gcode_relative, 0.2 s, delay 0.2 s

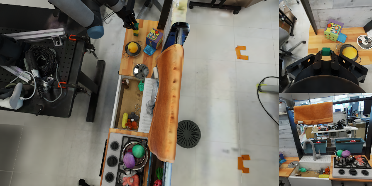R 596 314 97, 49 -1 -87, -3 -100 0, 28. Camera 715 -261 922, -3 21 -98, 99 15 0

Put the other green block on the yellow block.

G91 G1 X-0.4 Y-0.1 Z-0.4 A0.0 B0.0 C0.0 S0.1
